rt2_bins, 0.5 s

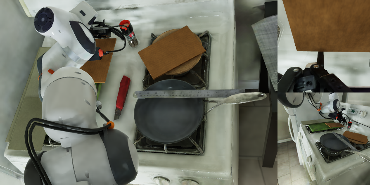R 875 127 67, 50 -10 -86, 19 98 0, 64. Camera 109 -230 901, 50 22 -84, -5 -96 -28

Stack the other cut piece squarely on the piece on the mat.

0 128 128 128 129 129 127 69
